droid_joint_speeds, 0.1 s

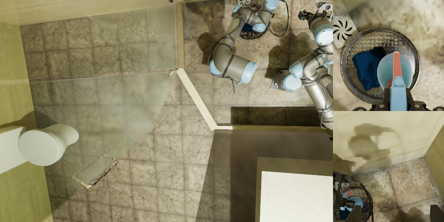R joints -43 -54 -109 -85 71 43, 374 -173 616, 50 2 -87, 0 -100 -2, 88. L joints -101 -96 -125 -51 91 0, 403 41 253, -1 0 -100, -19 -98 0, 20. Camera 22 175 2000, -26 22 -94, 20 -94 -27

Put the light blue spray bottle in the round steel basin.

[0.00, 0.00, 0.00, 0.00, 0.00, 0.00, 0.00, -0.11, -0.25, 0.00, 0.26, 0.00, 0.03, 1.00]
